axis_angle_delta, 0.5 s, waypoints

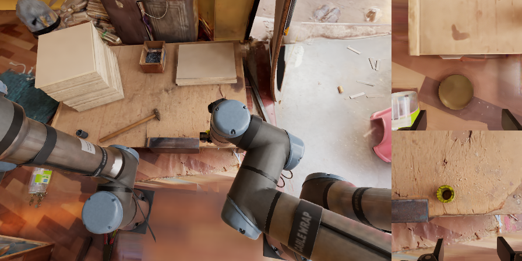R 291 -23 276, 17 2 -98, 11 -99 0, 65. L 144 741 168, 17 2 -99, 11 -99 0, 88. Camera 81 -2 886, 36 11 -92, 14 -99 -7

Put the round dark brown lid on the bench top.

right position: -0.2 -0.1 0.0; rotation: -0.94 -0.07 0.32 0.2; gripper: 6.6
left position: -1.4 1.0 -9.8; rotation: -0.10 -0.95 -0.30 0.2
